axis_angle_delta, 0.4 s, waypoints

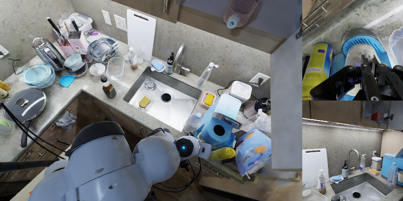R 542 -276 116, 44 -21 -87, 44 90 1, 9. Camera 247 -162 971, 35 29 -89, 64 -77 1

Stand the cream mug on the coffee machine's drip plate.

position: 0.4 0.3 -0.7; rotation: 0.14 0.72 -0.67 0.1; gripper: 0.0
